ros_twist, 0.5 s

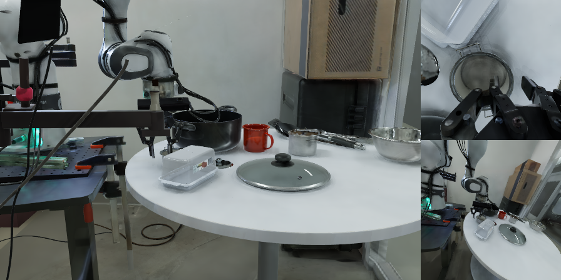R 332 -26 35, 0 0 -100, -100 -3 0, 38. Camera 341 -1095 346, 12 96 -25, 99 -13 0

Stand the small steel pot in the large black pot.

twist: {linear: {x: 0.000, y: 0.000, z: 0.000}, angular: {x: 0.00, y: 0.00, z: 0.00}}
gripper: {position: 0.037}
